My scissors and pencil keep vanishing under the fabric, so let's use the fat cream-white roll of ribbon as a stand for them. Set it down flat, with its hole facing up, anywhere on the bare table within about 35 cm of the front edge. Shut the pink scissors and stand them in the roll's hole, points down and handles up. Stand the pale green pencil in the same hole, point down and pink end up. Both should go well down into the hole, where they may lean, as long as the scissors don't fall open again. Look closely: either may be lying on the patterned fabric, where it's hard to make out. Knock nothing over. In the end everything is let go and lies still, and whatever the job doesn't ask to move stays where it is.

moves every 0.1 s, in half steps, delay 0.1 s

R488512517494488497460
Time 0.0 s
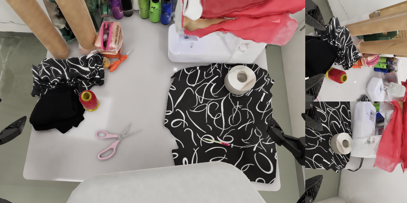C573 R595664292492559580599499511093e565653178 L399660294543555571585500448092e417645181

R475524535485474493460
R468528545483468490465
R468528545483468490482
R466530543483470492495
R468528545483470492500
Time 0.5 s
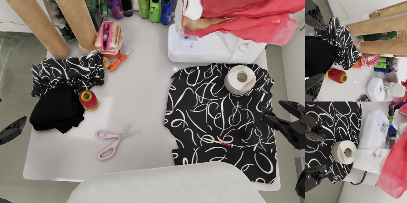C573 R589670301479570568594495534052e583650186 L399660294543555571585500448092e417645181

R468528543483468492500
R470528545483468490500
R470528545483470490500
R468528545483470490500
R472526541485472491500
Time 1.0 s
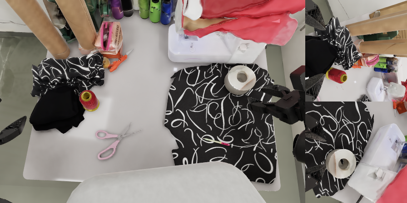C573 R580678312469581549581496559052e599642204 L399660294543555571585500448092e417645181

R477520534487476493500
R483516528489480493500
R490508517496488496500
R491506513496492498500
R491510511494490497500
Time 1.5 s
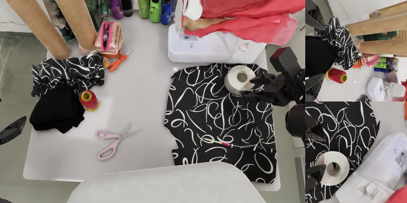C573 R576683318466587536569498572052e604636217 L399660294543555571585500448092e417645181

R491508515496490496500
R495506513496492496500
R495506511496494498500
R495506511498494498500
R495506509498494498500
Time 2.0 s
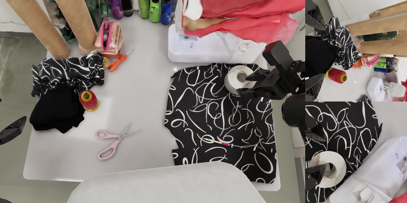C573 R574685321465589530564499577052e604634223 L399660294543555571585500448092e417645181

R493506509496494498500
R495502507
R496500504
hold
hold
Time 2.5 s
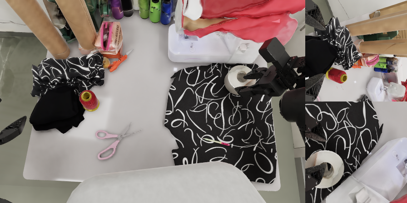C573 R573685323465590527562500579052e604633226 L399660294543555571585500448092e417645181

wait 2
R506520503
R511536507500498498500
R510534503
R502528504
R496526504
R494526501
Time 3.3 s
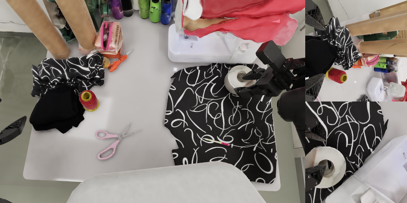C573 R574692324466590527561500579052e602635226 L399660294543555571585500448092e417645181

R496520500
R496516500
R498514502
R498514500
R498514500
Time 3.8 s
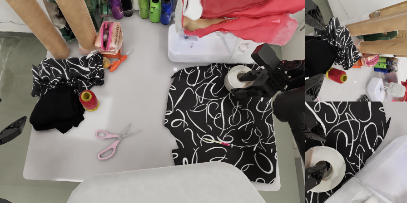C573 R573696325466590527561500579052e600636226 L399660294543555571585500448092e417645181

R496514500
R498510500
R500506500
hold
hold
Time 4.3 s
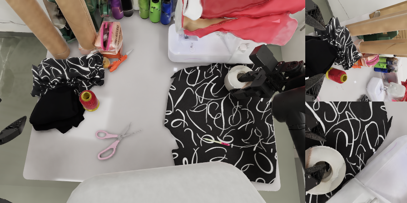C573 R573698325465590526561500579052e600637226 L399660294543555571585500448092e417645181

hold
hold
R500502500500500500460
R500500500500500500460
R500500498500500500460
R500502498500500500468
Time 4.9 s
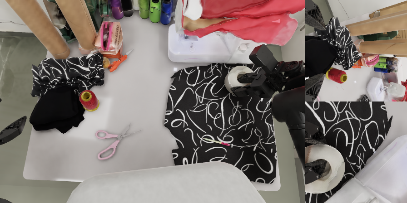C573 R573698325466590527561500579033e600637226 L399660294543555571585500448092e417645181

R500502498500500500468
R500500498500500500468
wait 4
R500496500
R500490500
R500452502
R500414504
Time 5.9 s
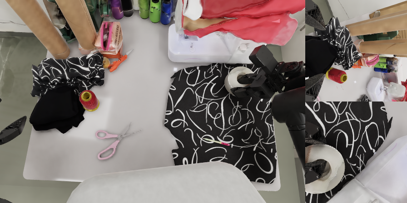C573 R573697324465590526561501579032e600636226 L399660294543555571585500448092e417645181

R501432512
R501474510
hold
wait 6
R478502500500494502490e495502507
R418510500500472504490e482506520
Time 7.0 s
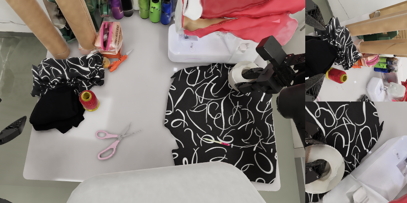C573 R572687325465590527560500580032e601634229 L399660294543555571585500448092e417645181

R338518491499446506490e464512540
R282520471499424506490e447512555
R260516447501410506490e438510562
R265514420502404502490e432504565
R296514401502406498490e432498563
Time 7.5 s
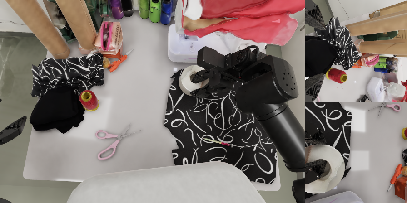C573 R526691317453588501504501600032e591636239 L399660294543555571585500448092e417645181

R339512397502414496490e439492556
R393512416503432494490e452490543
R443508447501460494490e470492525
R480504480500486498490e487496509
R496500498
